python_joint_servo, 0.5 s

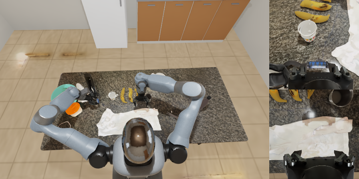R joints -117 -69 85 93 -145 -35 75, 378 -50 194, -28 0 -96, -2 -100 1, 87. L joints 105 38 -38 -86 -68 -3 46, 495 342 100, 18 -43 -89, -96 -27 -6, 56. Camera -91 16 1280, 51 -2 -86, -4 -100 -1
right.servo_j([-2.040, -1.205, 1.492, 1.631, -2.526, -0.607, 1.317])
right.gripper.move(0.087)
left.servo_j([1.826, 0.663, -0.665, -1.507, -1.185, -0.060, 0.800])
left.gripper.move(0.056)

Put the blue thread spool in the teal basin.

left.servo_j([1.608, 0.510, -0.507, -1.225, -1.266, 0.073, 0.949])
left.gripper.move(0.016)
